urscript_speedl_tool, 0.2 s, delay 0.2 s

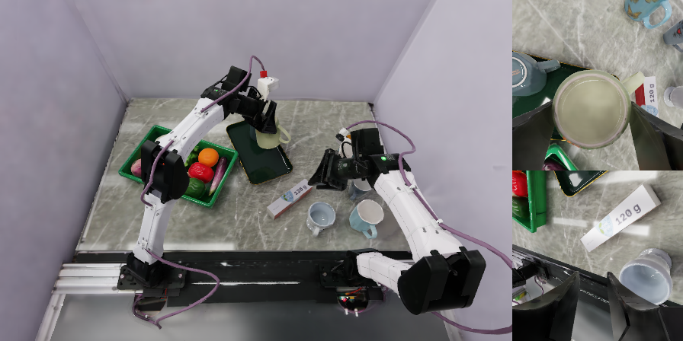R 197 677 369, -49 78 39, 84 54 -3, 36. L 53 661 585, 76 59 27, 52 -30 -80, 85. Camera 863, 2 86 51, 100 -2 0

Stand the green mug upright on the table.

speedl(in_tool([0.037, -0.064, 0.018, 0.36, 0.00, 0.14]), a=5) # right
rq_move(151) # right
speedl(in_tool([-0.049, 0.044, -0.096, -0.03, 0.30, -0.68]), a=5) # left
rq_move(129) # left
